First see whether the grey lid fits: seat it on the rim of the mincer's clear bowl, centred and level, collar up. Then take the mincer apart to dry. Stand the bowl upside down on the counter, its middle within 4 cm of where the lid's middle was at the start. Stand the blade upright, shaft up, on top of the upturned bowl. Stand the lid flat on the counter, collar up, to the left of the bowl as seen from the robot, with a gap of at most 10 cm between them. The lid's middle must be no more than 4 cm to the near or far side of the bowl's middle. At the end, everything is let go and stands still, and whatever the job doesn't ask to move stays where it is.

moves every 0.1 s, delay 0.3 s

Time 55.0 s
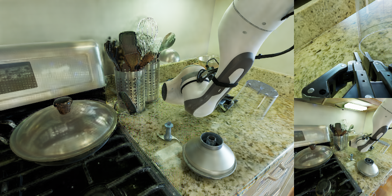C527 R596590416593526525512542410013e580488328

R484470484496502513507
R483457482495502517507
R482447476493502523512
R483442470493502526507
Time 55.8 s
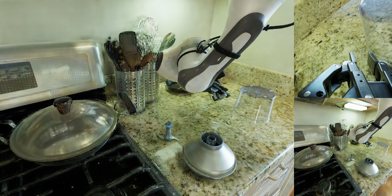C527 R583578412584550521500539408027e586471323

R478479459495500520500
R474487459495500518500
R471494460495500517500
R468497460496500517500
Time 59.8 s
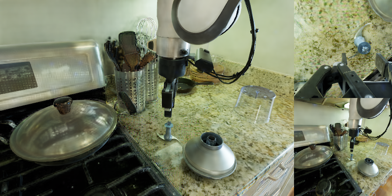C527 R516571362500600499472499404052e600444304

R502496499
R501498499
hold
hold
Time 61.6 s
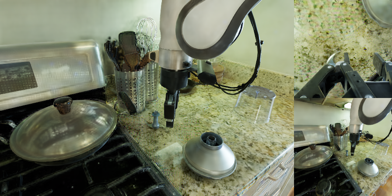C527 R516578357499600497474497403045e600445305

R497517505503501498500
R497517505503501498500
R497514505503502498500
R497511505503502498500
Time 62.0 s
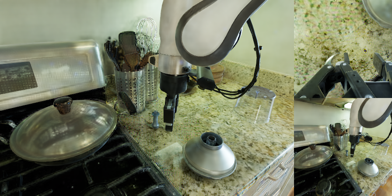C527 R516580357498600497474497404045e599447306

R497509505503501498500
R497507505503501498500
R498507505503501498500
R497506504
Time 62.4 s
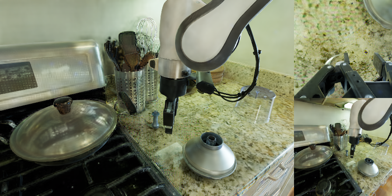C527 R516582357498600497474497404045e598447307

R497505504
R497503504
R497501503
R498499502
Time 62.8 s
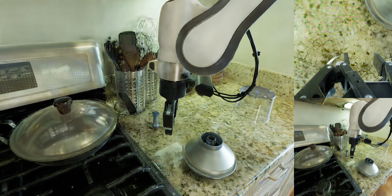C527 R516584357500600499473499404045e597448307

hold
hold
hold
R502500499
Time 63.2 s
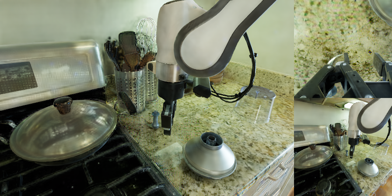C527 R515584358500600500473500404045e596449308

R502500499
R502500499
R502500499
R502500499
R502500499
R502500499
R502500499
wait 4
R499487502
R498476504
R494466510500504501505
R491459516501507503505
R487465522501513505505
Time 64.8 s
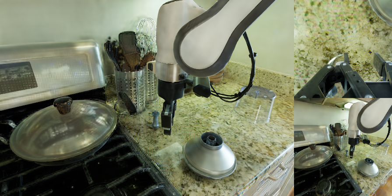C527 R515584358500600500473500404045e596449308

R484475526501517507500
R483490528501520507500
R482501529501520507500
R483506521500515506500
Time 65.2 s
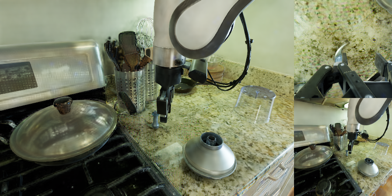C527 R512575364498600503466502406051e597447306

R482515516500510506500
R482520511500507505500
R483521509500506505500
R484519508500505504500
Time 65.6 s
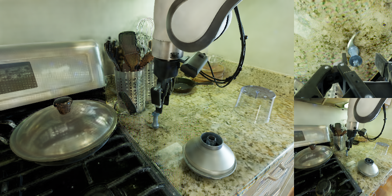C527 R510573371495600505451502413051e597448308

R486516507500504504493
R487513507500503503493
R488511506500502503493
R488511505501502503500
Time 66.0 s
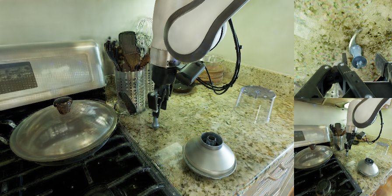C527 R509579373494600505448501415051e595451310

R489511505501502503500
R490511505501501503500
R490508505
R491505505
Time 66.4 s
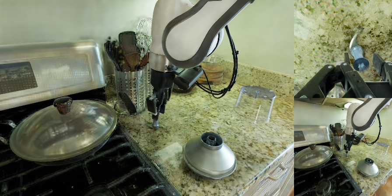C527 R508582373493600505447500415044e593453312

R491502505
R491501505
R492501505
R492501504
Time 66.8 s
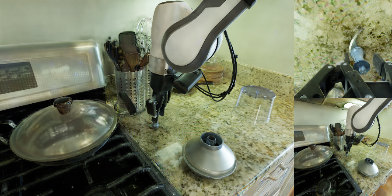C527 R507584373493600505447500415044e592455313

R493501503
R495501502
R497501501
hold
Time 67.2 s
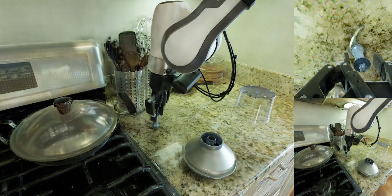C527 R506584374492600506447500415044e592455313

hold
hold
hold
hold
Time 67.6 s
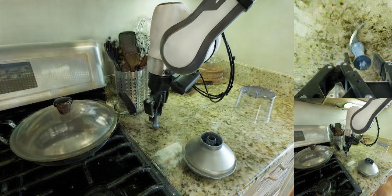C527 R505585375491599506446500416044e592456313

R500499499500500500460
R500499499500500500460
R501499499500500500460
R501499499500500500469
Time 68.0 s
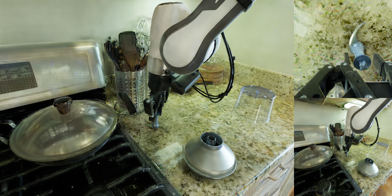C527 R505585375491599506446500416043e591456313

R501499500500500499472
R501499500500500499472
R501499500500500499472
hold
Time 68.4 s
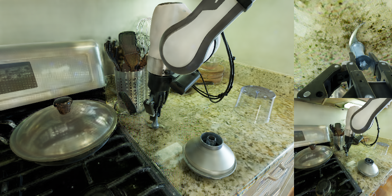C527 R505584374491599506446500416028e591456313

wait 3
R507489500
R512479500
R529468502
R545460504
R556461503
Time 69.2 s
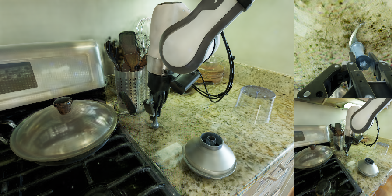C527 R505584375491599506446500416028e592455313

R561466501
R559471498
R544481493499497500490
R542483493499497501490
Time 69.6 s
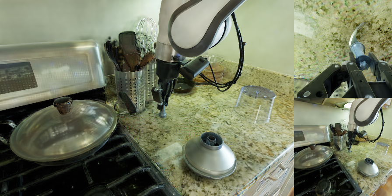C527 R514575379492599507444501417028e597449310

R543483493499497501490
R547481496
R539484496
R541483496499498500490
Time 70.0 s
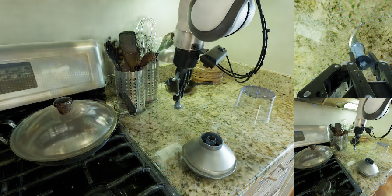C527 R526568381492599507443501418028e605443305

R543483495499499500490
R548481496499500500490
R540485496
R542484497500499500490
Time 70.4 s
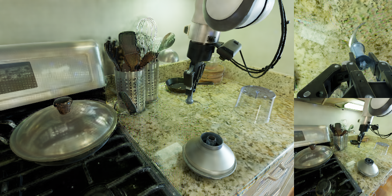C527 R537564383492599506442500418028e610440302

R544484497500499500490
R549483498500500500490
R541486497
R542487497500500500490
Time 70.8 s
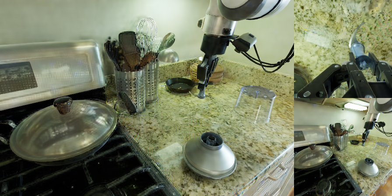C527 R548560385492599506440500420028e614437297

R544488497
R549488498500500500490
R540491498
R542493498
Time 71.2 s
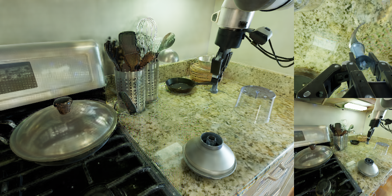C527 R559556387492599506438500422028e618434293

R543495498500498501490
R549497499500499501490
R540497498
R541498498
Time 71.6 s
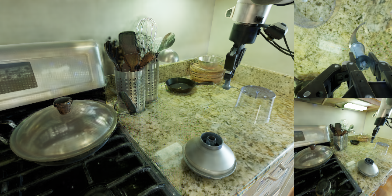C527 R570553389492599507436500423028e622433290

R540498497
R540498498500498500490
R538498498
R527498496
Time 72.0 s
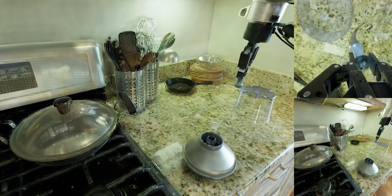C527 R582553391492599507435500424028e624432288

R522498495
R519498495500498501490
R518498495
R518498495
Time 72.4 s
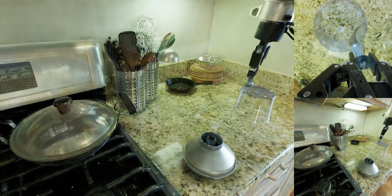C527 R592553393493600507434500425028e626432288

R517498495
R516498495
R515498495
R515499495
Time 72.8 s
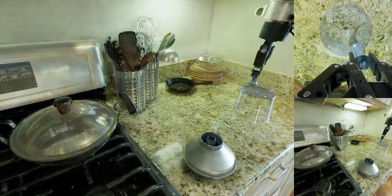C527 R596553393492599506433500426028e627432287

R512499494500498500490
R510499494
R507499494
R506498494
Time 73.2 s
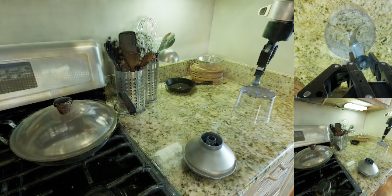C527 R599553394492599506433500426028e627431287

R506498494
R506498494
R505499494
R503499495
R500499497
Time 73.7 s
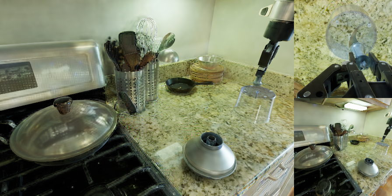C527 R600553393492600506433499426028e627431287

R499500499
R498500500
hold
hold
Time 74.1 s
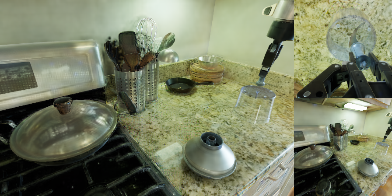C527 R601552392492600506434500424028e628431285

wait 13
R503505504
R505508506
R507511507
R506512507
R505512507
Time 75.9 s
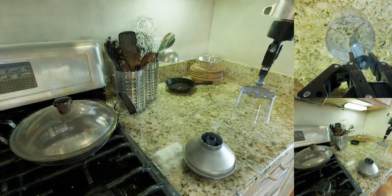C527 R601552392492600506434499424028e628431285

R504512507
R503510507
R503509506
R502509506
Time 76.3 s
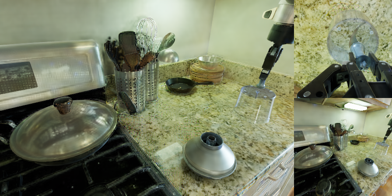C527 R602555392492600505434499425028e628431287

R502507505
R502505505
R502503504
R502502504
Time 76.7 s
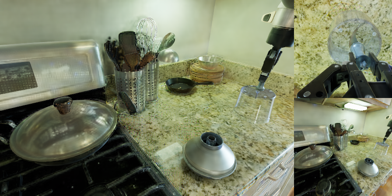C527 R603558393492600505434499425028e627432289

R501501504
R501501504
R501502503
R500502502
hold
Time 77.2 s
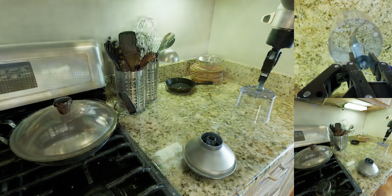C527 R603558393492600506434499425028e627432290

hold
hold
hold
R499499500500500500532
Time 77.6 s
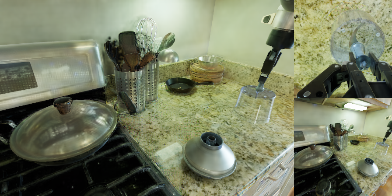C527 R603559394492599506434500425028e627432290

R499499500500500500532
R499499500500500500532
R499499500500500500524
R500499500500500500514
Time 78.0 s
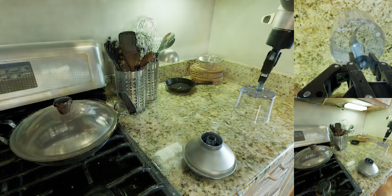C527 R603559394492599506435500424032e627432290

R500500500500500500505
hold
hold
hold
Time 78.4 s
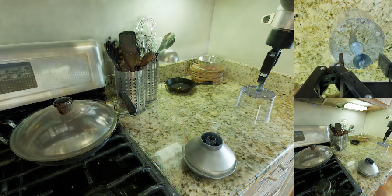C527 R603559394492599506435500424060e627432290

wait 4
R498489498
R497478497
R487473487500500500510
R478470475500500500510
R477474471499501500508
R473482463499503499506
R472491458498504499506
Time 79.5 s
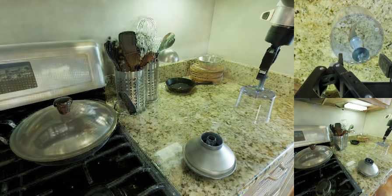C527 R601555394492599507436500424066e627432288

R471497455498505498505
R479499462498504498500
R479501462498506498500
R479503462499507497500
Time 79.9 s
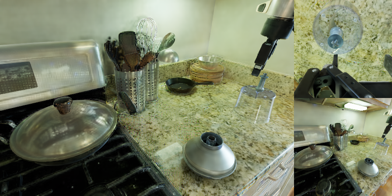C527 R591550388491599507436500424077e627430282

R475505460499508497500
R481503466499507497500
R480504467500508497500
R480505467500509497500
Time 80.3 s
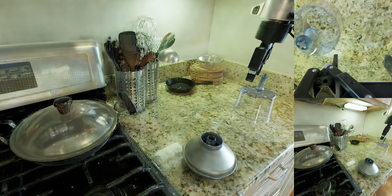C527 R583552378491599505433498426077e627430278

R476507465500509497500
R482505471501507497500
R481505470501507497506
R480506469501508497506
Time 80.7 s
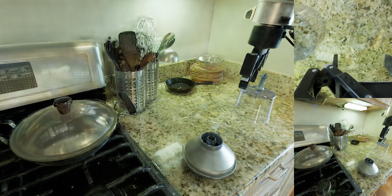C527 R574554369493600503429497430077e626430275

R476507466501509497505
R482505472501508497500
R481506472501508497500
R480507471501508497500
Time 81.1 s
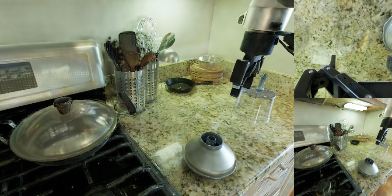C527 R565556361494600502425497434083e625430274

R476509468501509497500
R481508474501507497500
R479509474501507497500
R479510475501508497500
